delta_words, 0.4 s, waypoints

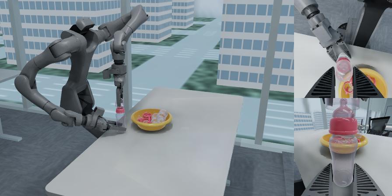R -155 821 1728, 86 34 38, 40 -1 -91, 64. L -162 658 1726, 0 100 0, 13 0 99, 53. Camera 848, 0 34 94, 100 0 0

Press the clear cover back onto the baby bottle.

R left 1 down 1 tipaway 0 close 18 L left 1 down 7 tipaway 0 close 8
